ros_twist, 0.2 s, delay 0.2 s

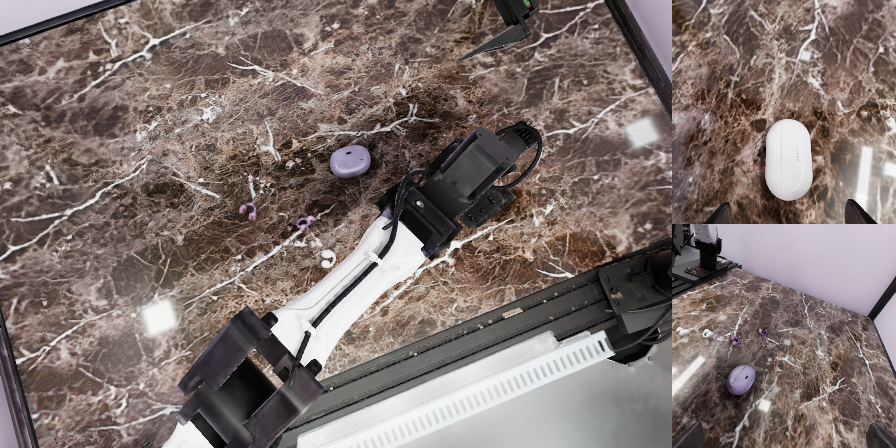R 413 -175 205, -14 97 -22, 93 20 30, 95. L 238 -188 64, 21 -66 -72, -95 -30 0, 66. Camera 126 91 766, 17 -7 -98, -37 -93 0

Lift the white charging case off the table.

right_twist: {linear: {x: -0.004, y: -0.005, z: -0.006}, angular: {x: -0.04, y: 0.03, z: 0.00}}
right_gripper: {position: 0.095}
left_twist: {linear: {x: 0.011, y: -0.029, z: -0.048}, angular: {x: 0.03, y: 0.01, z: -0.02}}
left_gripper: {position: 0.065}
